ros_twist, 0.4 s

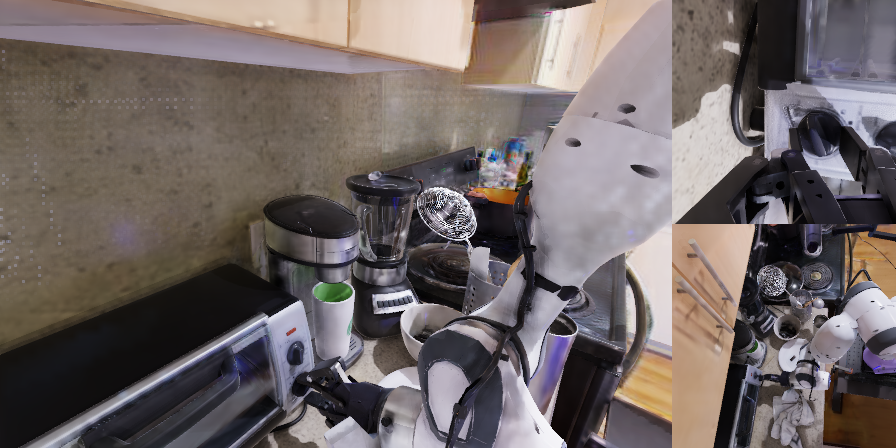R 582 217 82, 94 4 -34, 34 5 94, 30. Camera 281 488 524, 63 -69 -36, -74 -68 1

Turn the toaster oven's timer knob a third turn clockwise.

twist: {linear: {x: 0.008, y: -0.001, z: -0.003}, angular: {x: 0.00, y: 0.00, z: 0.00}}
gripper: {position: 0.030}
